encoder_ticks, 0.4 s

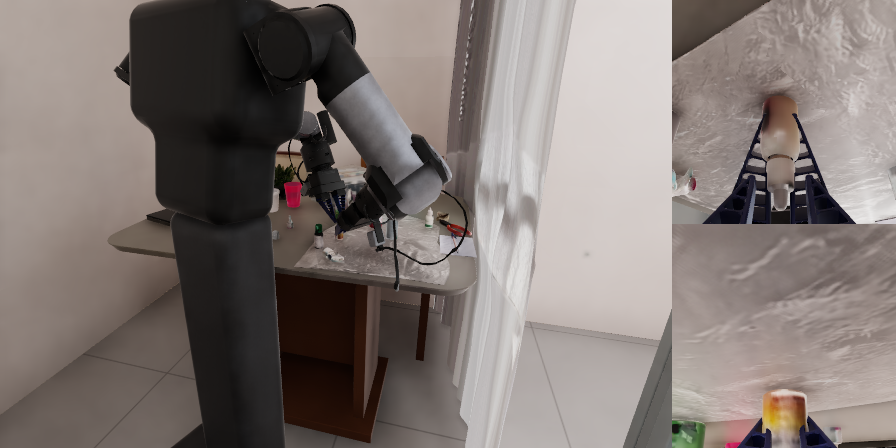R joints -24 -36 35 -93 -71 53 36, 346 -27 18, 15 63 -76, -97 23 0, 16. L joints -64 39 -68 -85 87 59 -41, 348 -20 63, -9 -42 -90, 98 -21 0, 30. Camera -519 -638 442, 76 55 -35, 59 -81 0
1770,1644,2441,994,1244,2647,2463,16,1316,2490,1279,1078,3039,2715,1580,30

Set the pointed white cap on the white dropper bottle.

1770,1644,2441,994,1244,2647,2463,0,1240,2454,1229,1046,2950,2780,1390,31
